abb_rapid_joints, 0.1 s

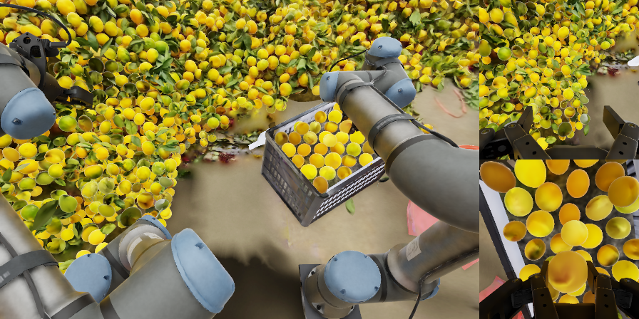R joints -88 -93 -106 -71 90 -105, 498 -434 385, -1 0 -100, 96 28 -1, 48. L joints -45 -55 -111 -84 70 40, 378 377 601, 47 -2 -88, 0 -100 2, 87. Camera -154 -26 1125, 57 -3 -82, -2 -100 2
T_ROB_R: MoveAbsJ [-87.8,-93.2,-106.2,-71.1,90.3,-105.0], vmax, fine, tool0;
T_ROB_R: g_MoveTo 48.4;
T_ROB_L: MoveAbsJ [-45.5,-54.6,-111.0,-84.4,70.0,39.8], vmax, fine, tool0;
T_ROB_L: g_MoveTo 87.5;

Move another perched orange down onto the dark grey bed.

T_ROB_R: MoveAbsJ [-92.6,-96.8,-97.4,-76.3,90.2,-109.8], vmax, fine, tool0;
T_ROB_R: g_MoveTo 29.6;
T_ROB_L: g_MoveTo 87.6;
